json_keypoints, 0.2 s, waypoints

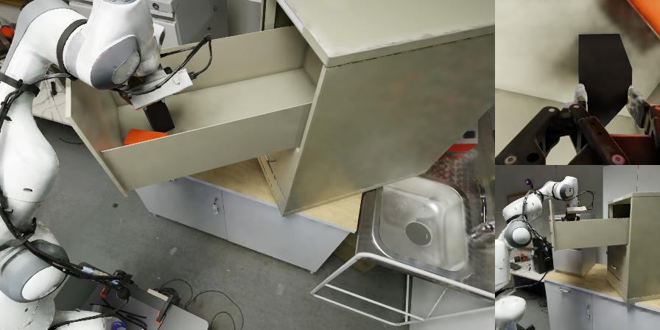R 580 3 546, 20 23 -95, -82 57 -3, 50. Camera 149 -455 1115, 52 21 -83, 40 -92 2
{"arm": {"points": [556.5, -24.4, 659.9, 609.3, -16.5, 546.8, 551.5, 23.5, 544.5]}}

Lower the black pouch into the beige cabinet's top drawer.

{"arm": {"points": [546.5, -29.7, 657.8, 580.8, -8.2, 543.8, 555.9, 9.0, 543.6]}}
